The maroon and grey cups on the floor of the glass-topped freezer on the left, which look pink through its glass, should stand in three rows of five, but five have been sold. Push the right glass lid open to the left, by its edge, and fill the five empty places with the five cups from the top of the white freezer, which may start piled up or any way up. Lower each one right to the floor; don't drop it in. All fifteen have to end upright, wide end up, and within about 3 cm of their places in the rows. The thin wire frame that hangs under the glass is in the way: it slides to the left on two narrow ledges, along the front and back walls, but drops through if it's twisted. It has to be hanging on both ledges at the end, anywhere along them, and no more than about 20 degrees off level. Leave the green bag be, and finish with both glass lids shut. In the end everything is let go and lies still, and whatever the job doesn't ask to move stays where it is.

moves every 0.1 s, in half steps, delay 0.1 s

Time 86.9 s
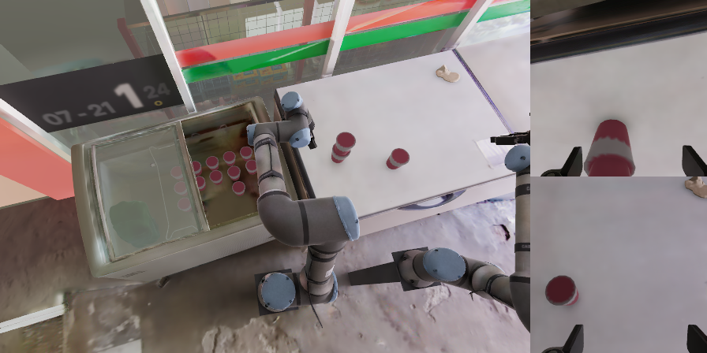C568 R713720377489586550598502518087 L562777410541591502493501600087

L616388476500530500500
L588414480500524500500
L558442486500516500500
L535466491500510500500
L520482494
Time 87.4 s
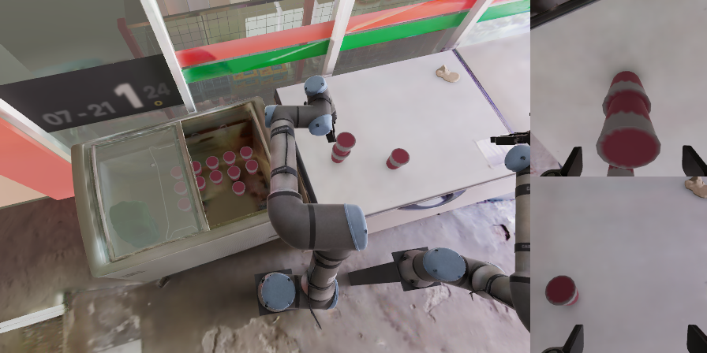C568 R713720377489586550598502518087 L579761407541591496508501600087

L509490496
L504496499
hold
hold
hold
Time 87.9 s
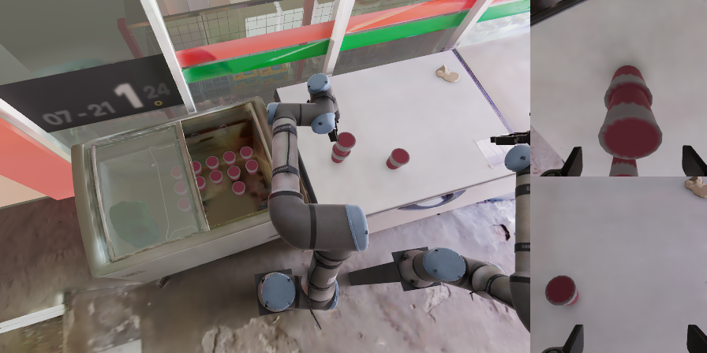C568 R713720377489586550598502518087 L581760406541591495510501600087

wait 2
L504520499
L508540500
L516572501502500498500
L522596501
L529600500
L533596499
L537586498
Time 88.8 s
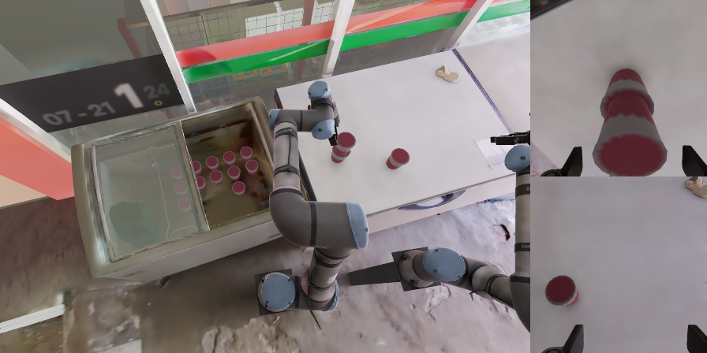C568 R713720377489586550598502518087 L583770407541591496510500600087

L542578497
L540566496
L536558495
L525540497
L517526498
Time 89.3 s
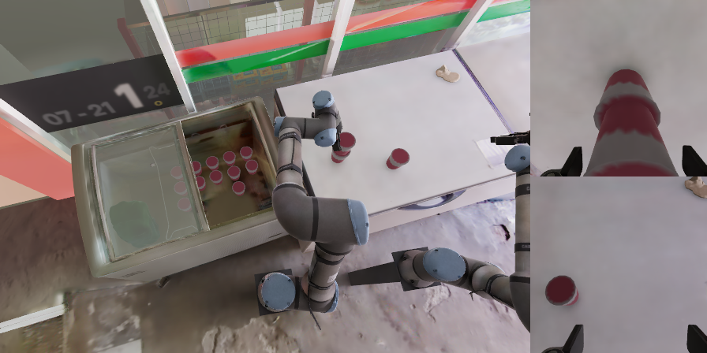C568 R713720377489586550598502518087 L589781406541591496510500600087

L511514498500498500493
L504508499500498500493
L502504498500498500488
L500502498500500500488
L500500498500500500460
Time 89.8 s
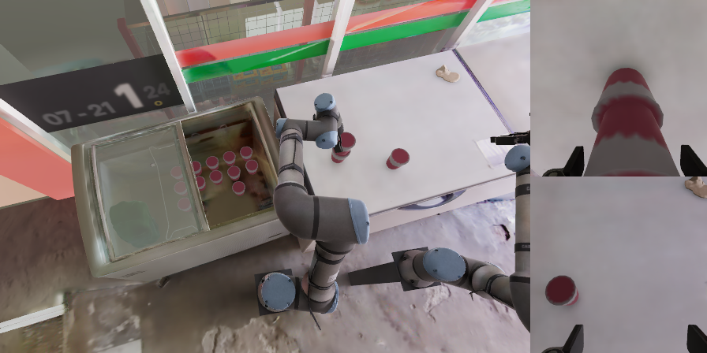C568 R713720377489586550598502518087 L590783406541591497509500600080

L500498500500500500460
L500496500500500500460
L500496500500500500460
L498498500500500500460
hold
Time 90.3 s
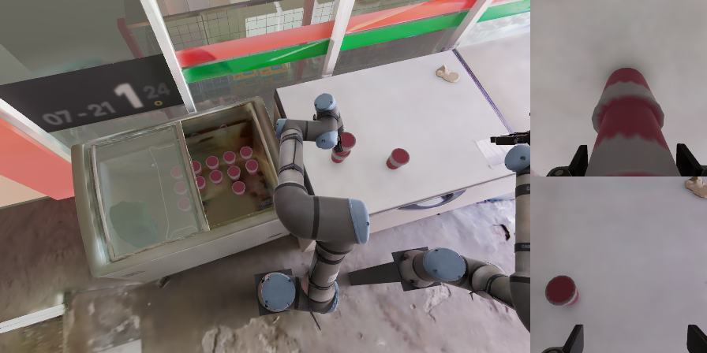C568 R713720377489586550598502518087 L591783406541591497509500600079

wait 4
L498472500
L496448499
L455440490500498500490
L416434484500494500490
L359460472500492498490
L318486461500488498490
L293516453498488498490
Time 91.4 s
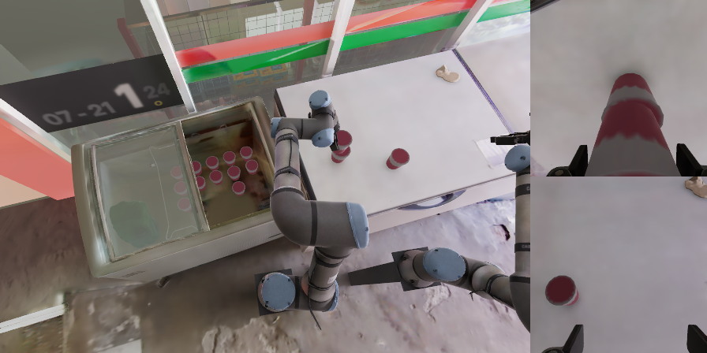C568 R713720377489586550598502518087 L579776404541591497507500600079

L278534450498486498490
L273554451498486498490
L273566451498486498490
L276582456500488498490
L278592458500488498490
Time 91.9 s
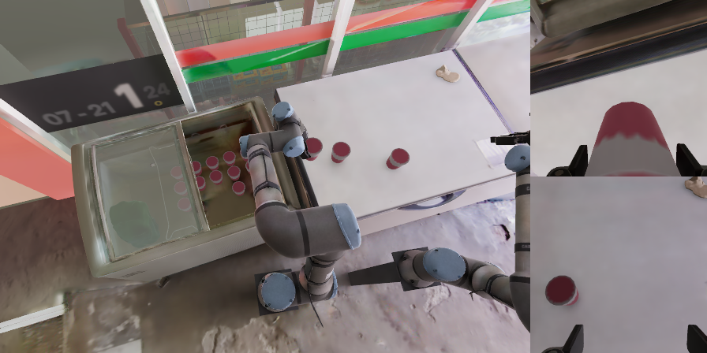C568 R713720377489586550598502518087 L546784397543590499499501600079

L285608464500490498490
L290620469500490498490
L302640478500492498490
L311654486498492498490
L331672498498492498490
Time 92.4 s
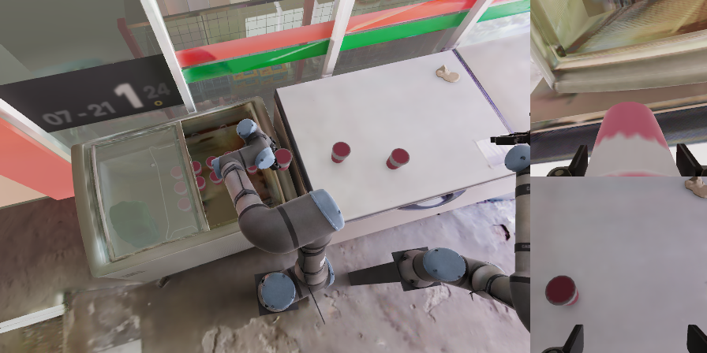C568 R713720377489586550598502518087 L515802392543590501494501600079

L347686508498492498490
L371702521500492498490
L391712532500492498490
L417720545500492498490
L435726556500494498490
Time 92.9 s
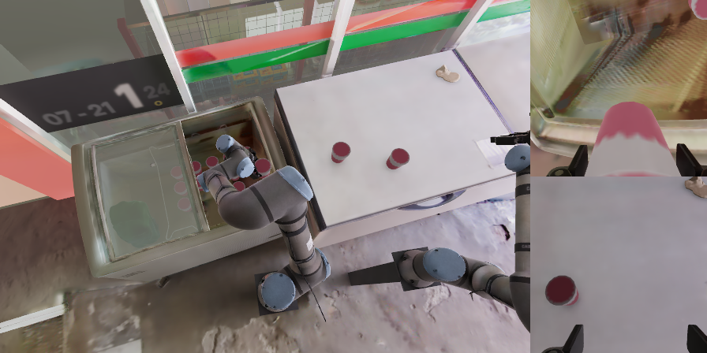C568 R713720377489586550598502518087 L495831395544590503490502599079

L456730564
L467732569500494498490
L476734573
L482734574
L486734575500496500490
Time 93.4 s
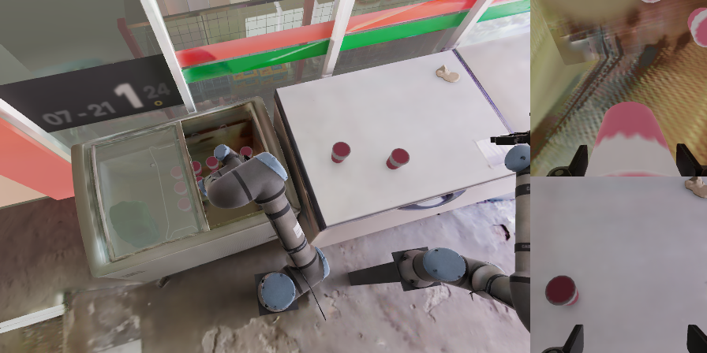C568 R713720377489586550598502518087 L489866405545589504487502599079

L486734575500496500490
L486736575500494500490
L486736575
L488724565
L490714557500496498490
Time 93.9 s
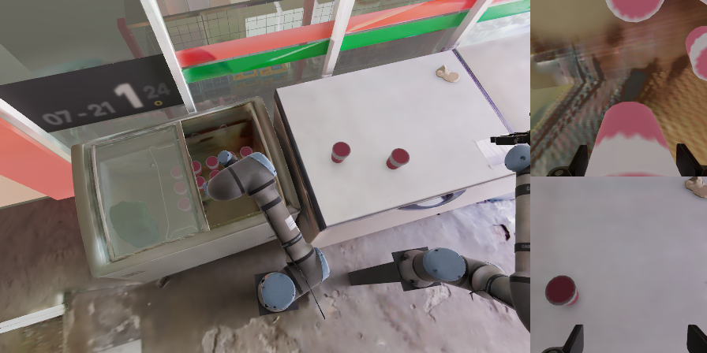C568 R713720377489586550598502518087 L487901416545589505485502599079

L493698543
L495684532
L496670520
L497658512
L499630506
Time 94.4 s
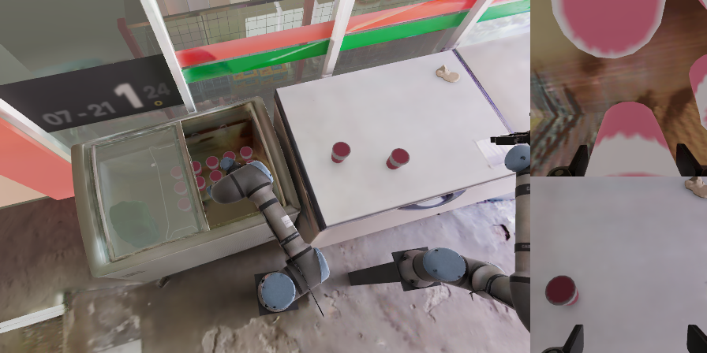C568 R713720377489586550598502518087 L486930421546589505484502599079

L500604502
L500568502
L500540502
L498520502
L498510502
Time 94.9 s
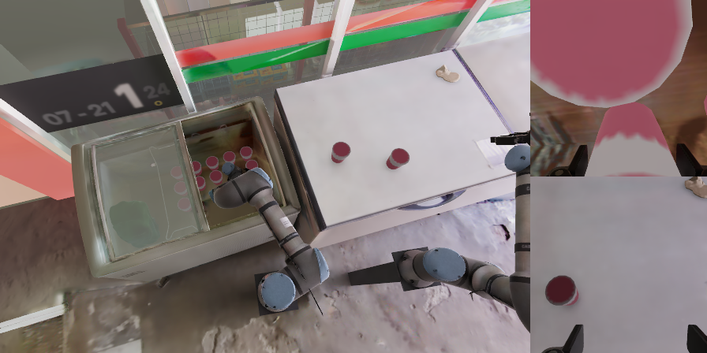C568 R713720377489586550598502518087 L486943421546589505483502599079

L498504502
hold
hold
hold
hold
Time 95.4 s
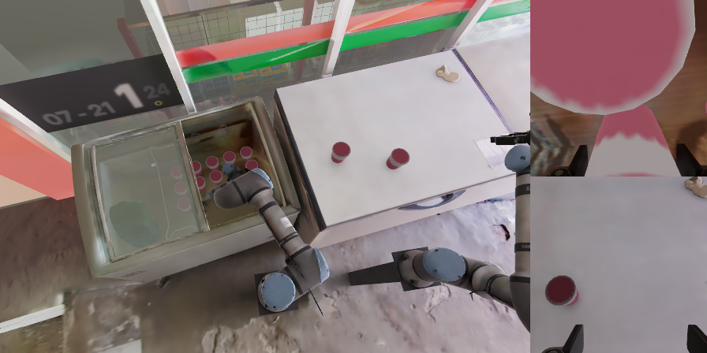C568 R713720377489586550598502518087 L486943421546589505484502599079

hold
L500500500
L500502500
L500504500500500502490
L500506500
L500508500
L502510500500502502490
L502510500
L504510501
L504510501
L504510501
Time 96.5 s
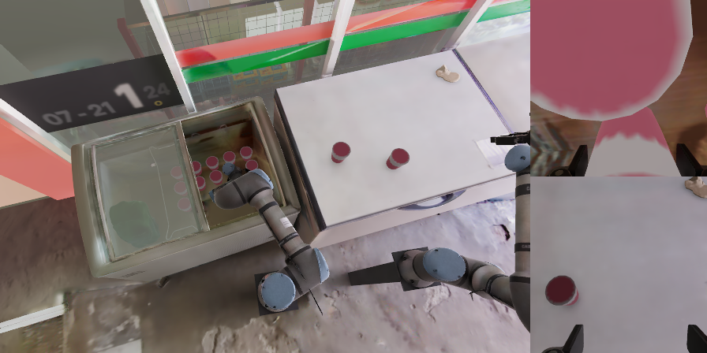C568 R713720377489586550598502518087 L486945422545589505484502599079

L502510498
L502510498
L502510498
L502510498
L502510498
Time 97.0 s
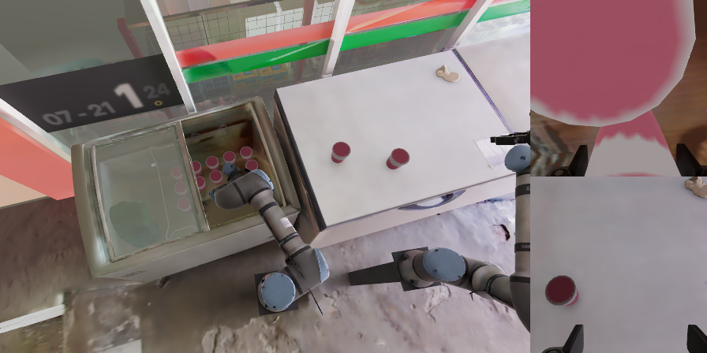C568 R713720377489586550598502518087 L486946422545589505484502599079

L502510498
L502510498
L502510498
L502510500
L502510500
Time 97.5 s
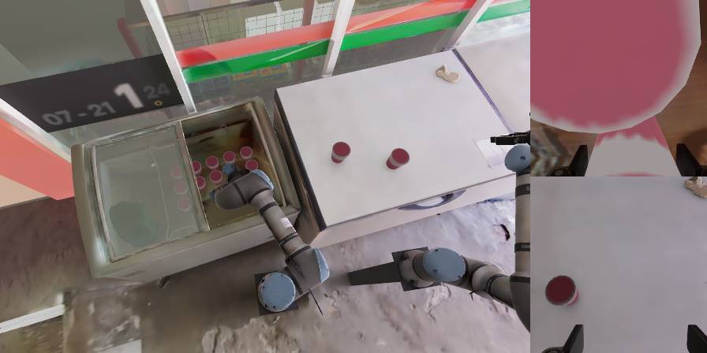C568 R713720377489586550598502518087 L486947422545589505484502599079

L502510500
L500500500
L500500500
L500498498
L500496498
L502494498
L502494498
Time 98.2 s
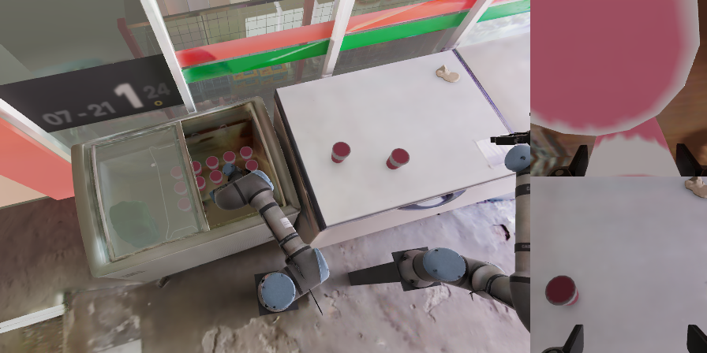C568 R713720377489586550598502518087 L486947422545589505484502599079

L502494500
L500496502500500500514
L500498502500500500509
L499498504500500500509
L500498502500500500509
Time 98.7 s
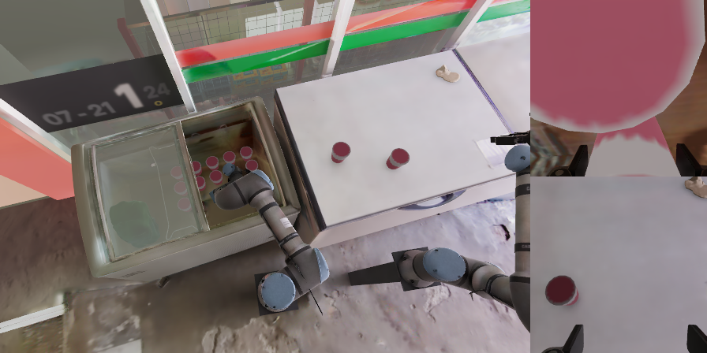C568 R713720377489586550598502518087 L486947421545589505484503599079

L499498504500500500509
hold
hold
hold
hold
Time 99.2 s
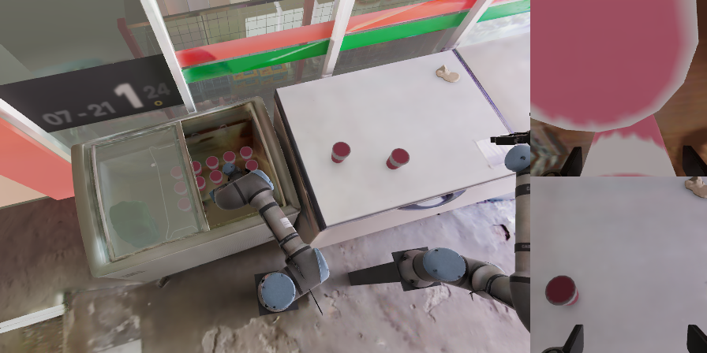C568 R713720377489586550598502518087 L486946422545589505484503599087

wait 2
L486482497
L473464494
L463436490
L454412484
L474378476
L497350469
L519320461
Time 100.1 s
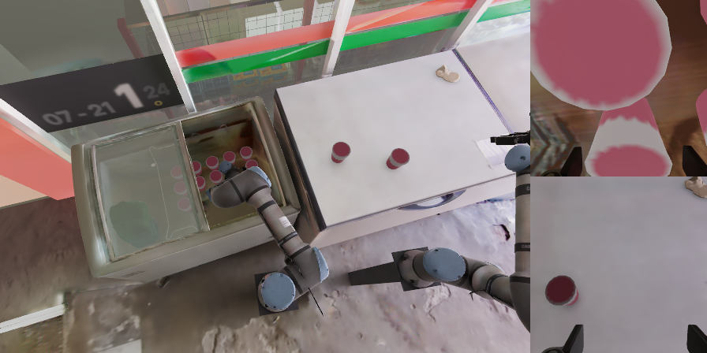C568 R713720377489586550598502518087 L482934420545589505484503599087

L536298457
L545284452
L552276450
L556274449
L556272449
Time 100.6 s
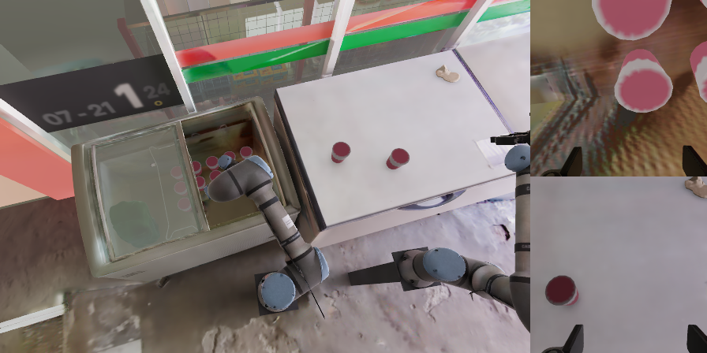C568 R713720377489586550598502518087 L487903414545589505484503599087

L556272449
L558272447
L558272447
L558272447
L558272447
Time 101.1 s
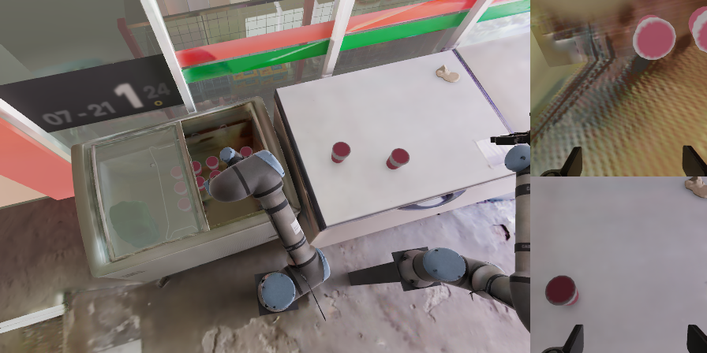C568 R713720377489586550598502518087 L495868407545589505484502599087

L556272447
L562272450
L566274451
L587282459500502498500
L604290465501506496500
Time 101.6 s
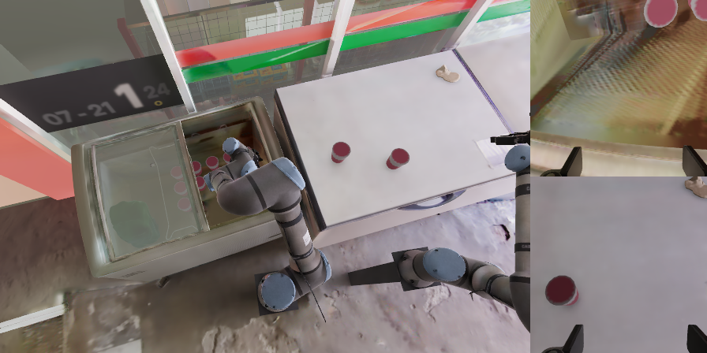C568 R713720377489586550598502518087 L504834400545589505484502599087

L633310480502508492500
L657326491500512490500
L683356507501514488500
L700378521501518486500
L712398531501520484500
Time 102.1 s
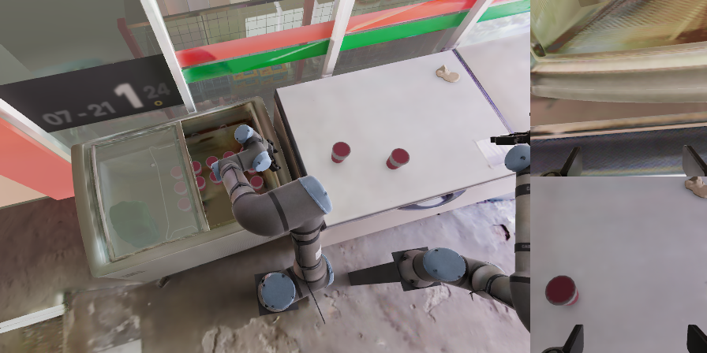C568 R713720377489586550598502518087 L527807399549587503490502599087

L722412535502522482500
L722418535502522480500
L720420533502524480500
L697428524502522480500
L676432519502520482500
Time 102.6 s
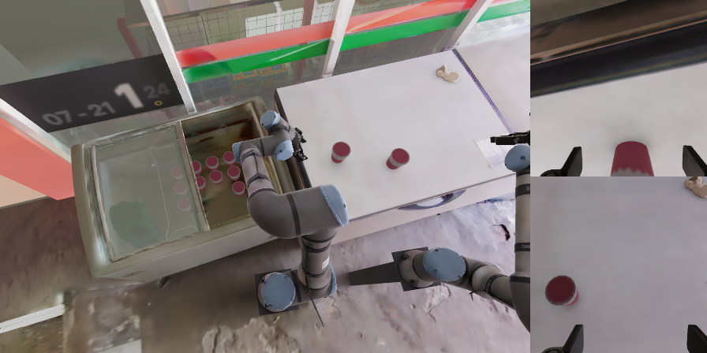C568 R713720377489586550598502518087 L559794405558582498502501600087

L636446513501516486500
L605458508501512488500
L569474505500508492500
L540486503499504496500
L520494500
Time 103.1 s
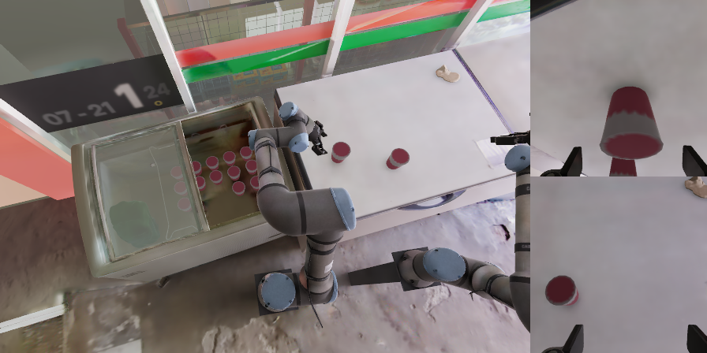C568 R713720377489586550598502518087 L577786406563578494509500600087

L510498500
L504500501
hold
hold
hold
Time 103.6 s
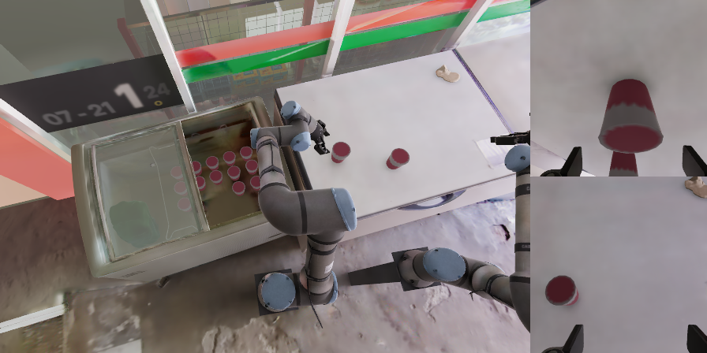C568 R713720377489586550598502518087 L578786406563578494509501600087

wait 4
L508520500
L516538499
L531564500502500500500
L543586499
L551586499504500501500
L554582497
L556572496
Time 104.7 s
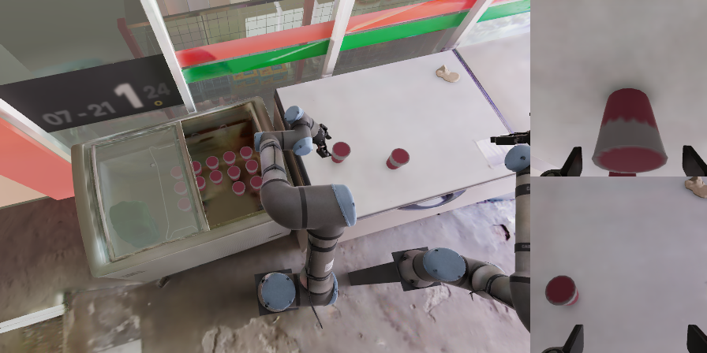C568 R713720377489586550598502518087 L582795407563578494509500600087

L559564494
L555554493
L550546494
L536532495
L523520497
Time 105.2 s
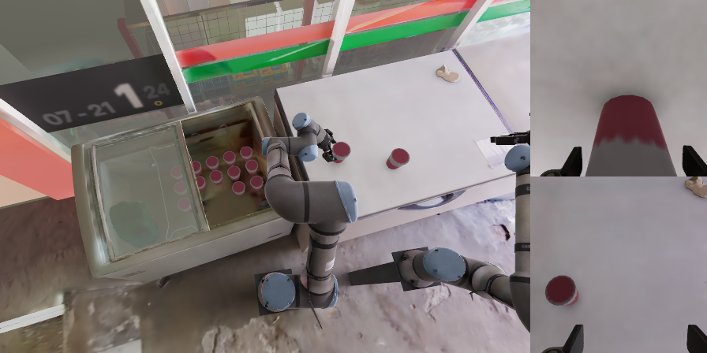C568 R713720377489586550598502518087 L590804406562578495509499600087

L513510497500500500493
L507506497500500500493
L502502498500500500488
L500500498500500500488
L498498500500500500460
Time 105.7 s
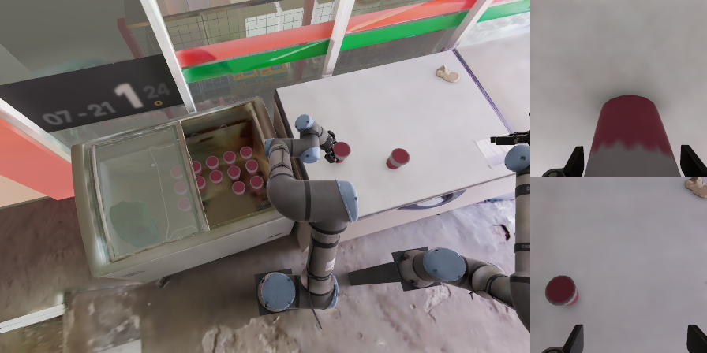C568 R713720377489586550598502518087 L593807406562578495509499600080

L498496500500500500460
L498496500500500500460
L498496500500500500460
L498496500500500500460
L498496502
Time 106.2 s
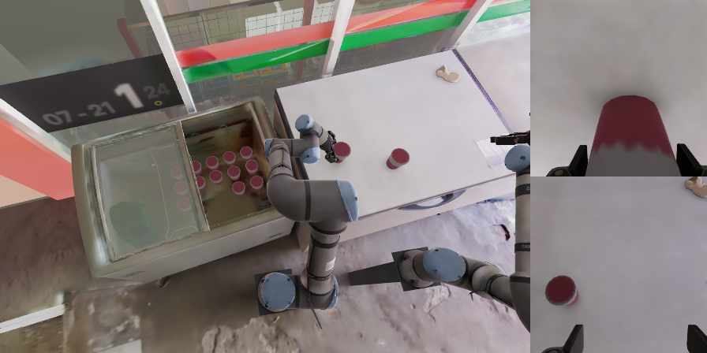C568 R713720377489586550598502518087 L593806406562578495509499600079

L498496502
L498496502
L497496503
hold
hold
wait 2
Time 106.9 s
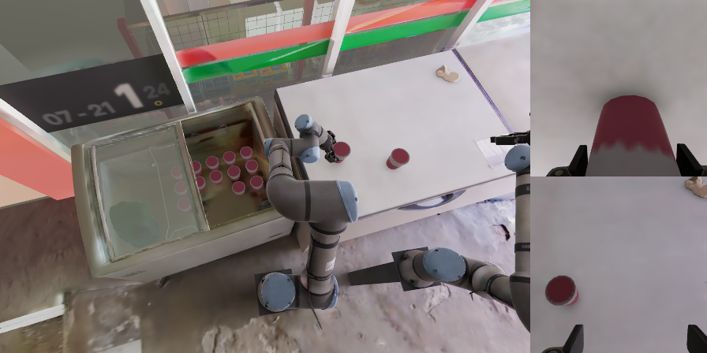C568 R713720377489586550598502518087 L593806406562578495509499600079

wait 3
L500478498
L498454498
L461434500493492505490
L424418502486482509490
L366426504476470515490
L323438503469458522490
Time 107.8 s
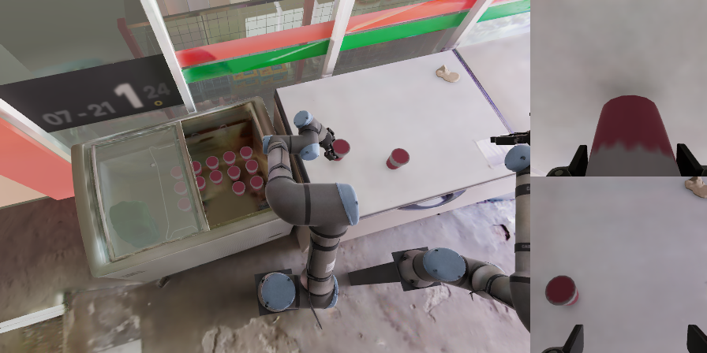C568 R713720377489586550598502518087 L587798406561579495505503600079

L293458502464448525490
L274474503459440528490
L265494500458430532490
L261512500458422534490
L264536496459414536490
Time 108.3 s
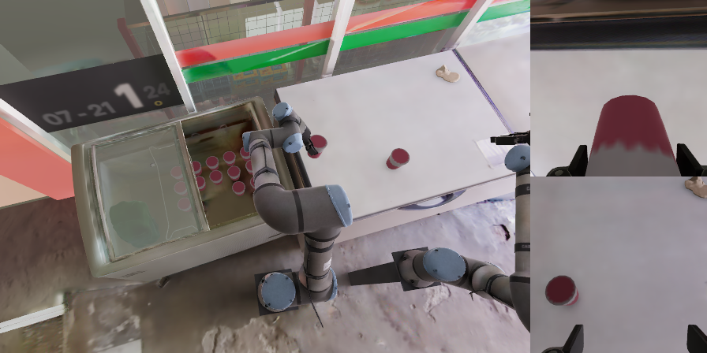C568 R713720377489586550598502518087 L555794407550586495474521594079

L266556495461408539490
L273582490460400543490
L279600489462396545490
L290624488465390548490
L299642485467388548490
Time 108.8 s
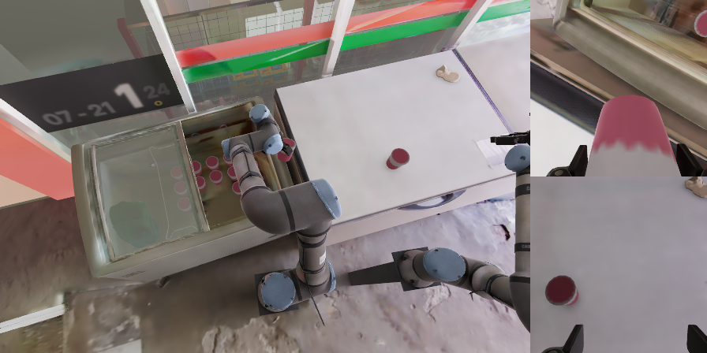C568 R713720377489586550598502518087 L521804407532595498428526564079

L311656484471384549490
L320666482473382549490
L326674481477382548490
L332678480482380547490
L336682481488380547490
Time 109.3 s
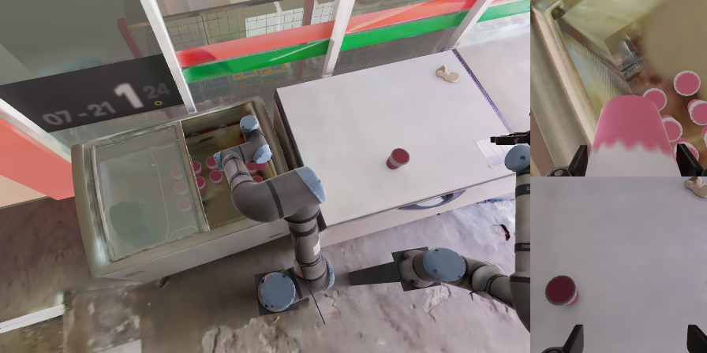C568 R713720377489586550598502518087 L493827405508600496401508507079

L338686482492382547490
L342688482500382549490
L344690483504384550490
L347692488511384552490
L352694486517386553490
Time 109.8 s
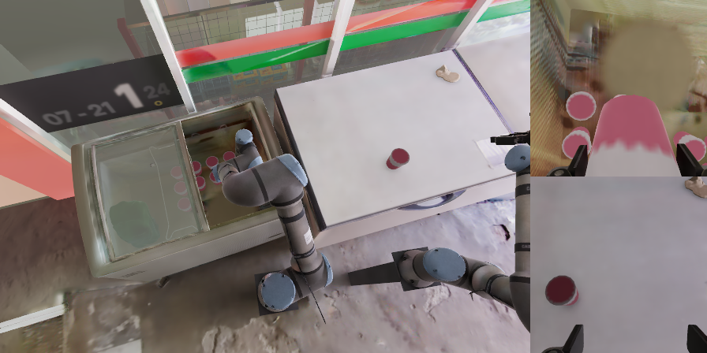C568 R713720377489586550598502518087 L471852403488599493413486453079

L353696487523386556490
L357698488529388557490
L359700488532390558490
L361702489536390559490
L364702487538392559490
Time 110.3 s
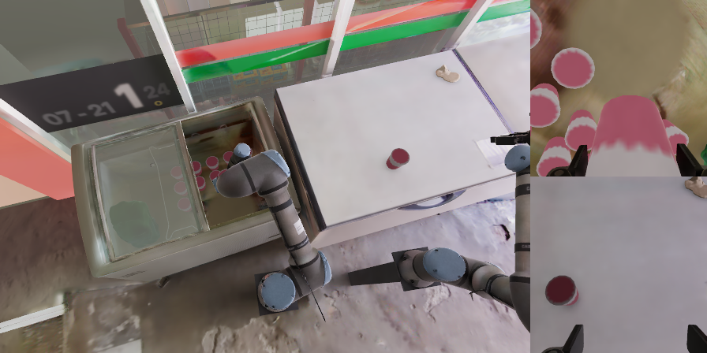C568 R713720377489586550598502518087 L447884402463592490466476409079

L366704487540392562490
L370698484537400557490
L375692483536408553490
L384676479528428543490
L395662475521444533490
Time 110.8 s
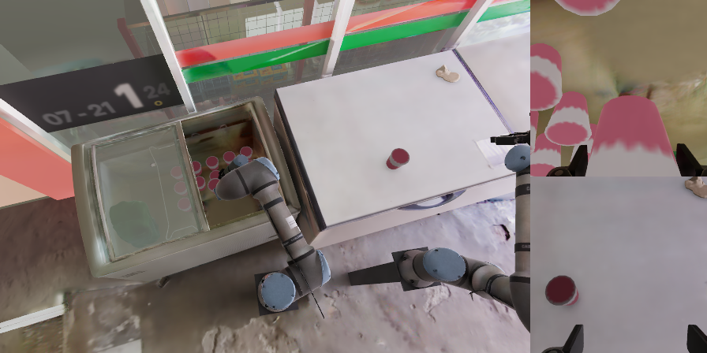C568 R713720377489586550598502518087 L427914401444581482522493403079

L402650471512464521490
L406642470508478512490
L411632468503488507490
L415626469502494502490
L430604473
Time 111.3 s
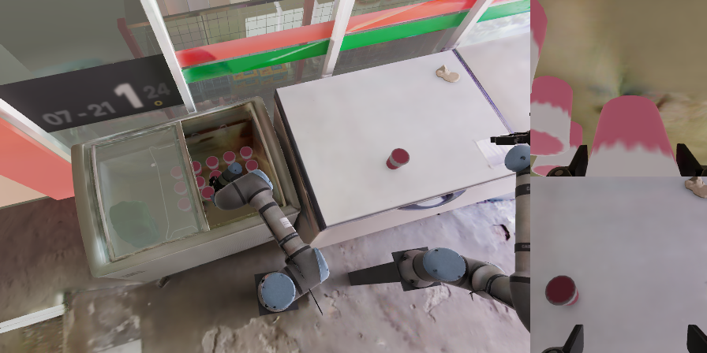C568 R713720377489586550598502518087 L412935397440577477537501407079

L444586476
L463558482
L478538487
L490522492
L497514493
